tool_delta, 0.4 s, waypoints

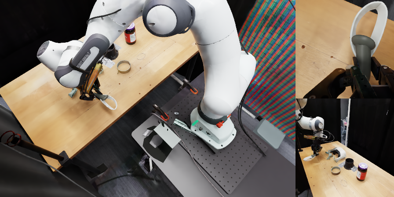R -253 831 444, 36 93 -6, -35 8 -93, 26. Camera 913, -1 89 46, 100 1 0

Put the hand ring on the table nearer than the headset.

R460490513498500497474
